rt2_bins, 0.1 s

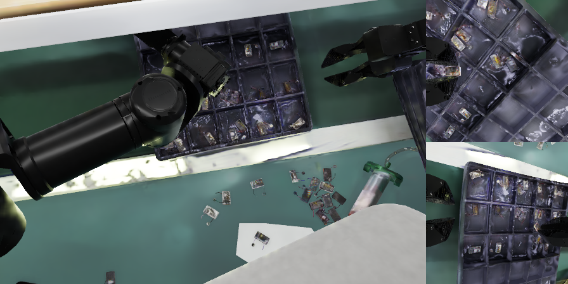R 518 -254 153, 25 49 -84, 94 10 34, 20. L 552 -17 132, 41 -18 -89, 56 -73 40, 15. Camera 151 50 861, 33 -5 -94, -16 -99 0

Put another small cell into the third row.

0 128 128 128 128 128 128 202 139 124 129 128 123 121 228
